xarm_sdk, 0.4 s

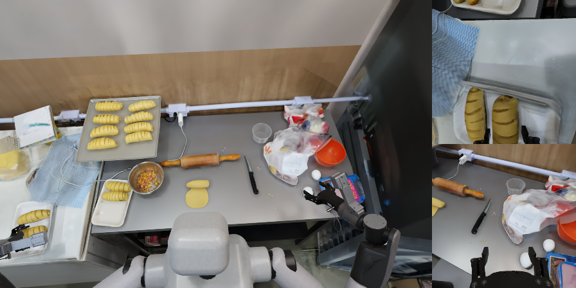R 259 -421 228, 75 33 -57, 41 -91 1, 70. L 183 733 89, 49 10 -87, -85 -17 -50, 56. Camera -97 -18 1144, 54 -3 -84, -6 -100 0
right.set_servo_cartesian([259.5, -421.4, 227.6, 179.3, -54.9, 24.5])
right.set_gripper_position(850)
left.set_servo_cartesian([182.7, 733.2, 88.6, -149.9, 0.1, -78.8])
left.set_gripper_position(680)

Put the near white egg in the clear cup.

left.set_servo_cartesian([179.0, 732.4, 96.0, -148.6, -0.1, -78.7])
left.set_gripper_position(664)
